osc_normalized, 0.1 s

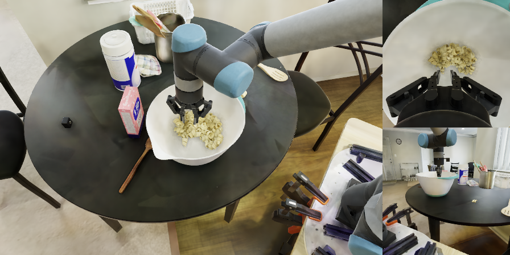R 555 64 115, 0 1 -100, -90 -43 0, 28. Camera 273 446 732, 34 -47 -82, -81 -58 0

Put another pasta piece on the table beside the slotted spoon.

[0.005, 0.022, -0.073, 0.000, 0.000, 0.000, 0.35]
